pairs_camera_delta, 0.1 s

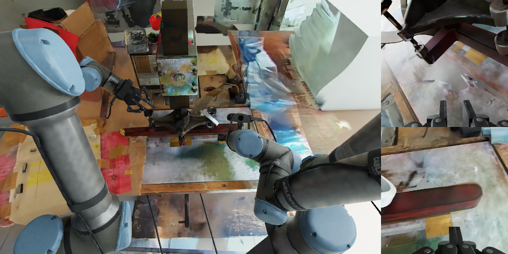R 172 44 868, 6 -2 100, 99 10 -6, 0. L -177 -82 933, 75 52 41, -53 84 -10, 22. Camera 764, -1 -63 -78

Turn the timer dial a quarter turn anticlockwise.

R: position x=+8 y=-21 z=-21 rotation rx=-4.1 ry=-6.1 rz=-8.9 grip=-1 | L: position x=-18 y=-55 z=-20 rotation rx=+19.1 ry=-1.0 rz=-1.9 grip=+8
